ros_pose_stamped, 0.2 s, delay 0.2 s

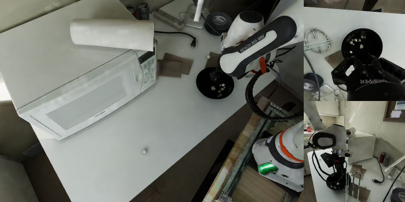R 352 -175 93, 1 0 -100, 20 98 0, 44. Camera 277 420 864, 28 -35 -89, -79 -61 0
pose: {position: {x: 0.3516, y: -0.1748, z: 0.0926}, orientation: {x: 0.099, y: 0.995, z: -0.001, w: 0.004}}
gripper: {position: 0.0439}

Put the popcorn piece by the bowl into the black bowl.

pose: {position: {x: 0.3473, y: -0.1686, z: 0.0976}, orientation: {x: 0.104, y: 0.995, z: -0.002, w: 0.002}}
